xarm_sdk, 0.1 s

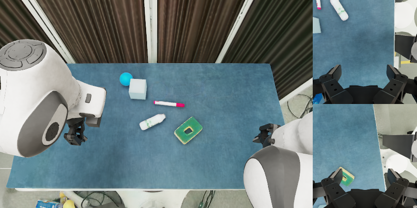R 331 -257 299, -1 2 -100, -100 4 1, 85. L 355 233 305, -3 3 -100, -100 -6 3, 85. Camera 216 -4 877, 37 7 -93, 15 -99 -2
right.set_servo_cartesian([331.4, -256.9, 299.2, 179.5, 1.2, -92.2])
right.set_gripper_position(849)
left.set_servo_cartesian([355.1, 233.2, 304.8, 178.2, 1.8, -86.7])
left.set_gripper_position(850)

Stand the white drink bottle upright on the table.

left.set_servo_cartesian([406.2, 199.6, 284.7, 171.5, 9.0, -79.9])
